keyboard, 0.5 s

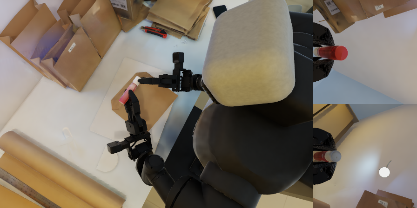R -69 708 303, -84 -51 -20, -55 76 35, 24. L -106 704 253, -18 -51 84, 55 -76 -35, 27. Camera 949, 0 96 28, 100 0 0

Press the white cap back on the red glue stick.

R> a10 r1 s14 x24 L> d1 w2 x27
